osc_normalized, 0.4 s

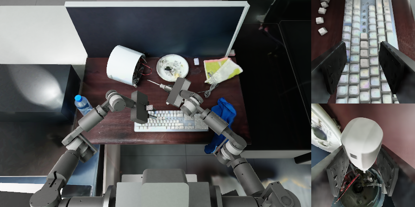R 653 -57 71, 58 41 -71, -80 44 -40, 32. L 482 31 88, 1 -64 -77, -100 -1 -1, 37. Camera 24 20 1209, 42 0 -91, 0 -100 0

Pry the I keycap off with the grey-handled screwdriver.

[-0.239, -0.138, -0.005, -0.076, 0.095, 0.164, 1.00, 0.000, 0.000, 0.000, 0.000, 0.000, 0.000, 0.15]
